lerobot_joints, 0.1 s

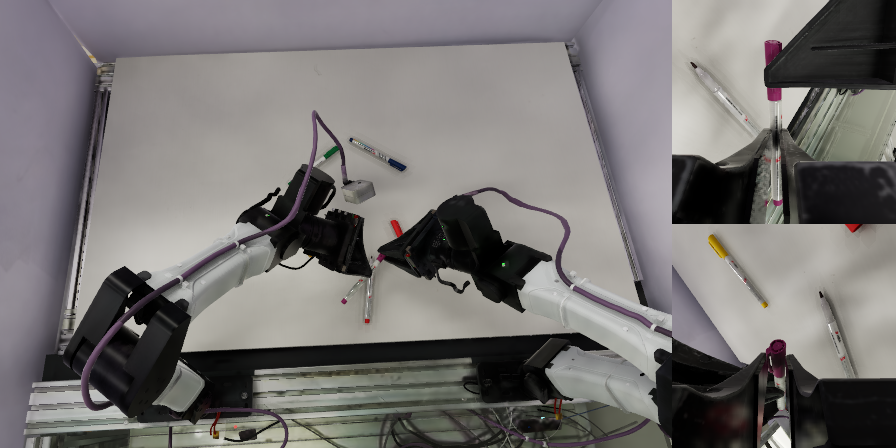R joints 37 74 34 -5 -9 83, 233 -55 97, 46 54 -70, -48 -51 -71, 13. L joints -38 95 54 -14 41 -20, 203 -8 99, -6 -79 -61, -50 -51 71, 9. Camera -9 60 884, 36 -2 -93, -5 -100 1
{"right_j1.pos": 36.8, "right_j2.pos": 74.1, "right_j3.pos": 33.6, "right_j4.pos": -4.8, "right_j5.pos": -8.7, "right_j6.pos": 82.8, "right_grip.pos": 16, "left_j1.pos": -37.7, "left_j2.pos": 94.8, "left_j3.pos": 53.9, "left_j4.pos": -13.6, "left_j5.pos": 41.1, "left_j6.pos": -19.8, "left_grip.pos": 11}

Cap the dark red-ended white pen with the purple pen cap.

{"right_j1.pos": 37.5, "right_j2.pos": 74.4, "right_j3.pos": 33.9, "right_j4.pos": -5.9, "right_j5.pos": -7.0, "right_j6.pos": 83.7, "right_grip.pos": 0, "left_j1.pos": -37.8, "left_j2.pos": 95.8, "left_j3.pos": 54.9, "left_j4.pos": -14.9, "left_j5.pos": 41.1, "left_j6.pos": -19.0, "left_grip.pos": 57}
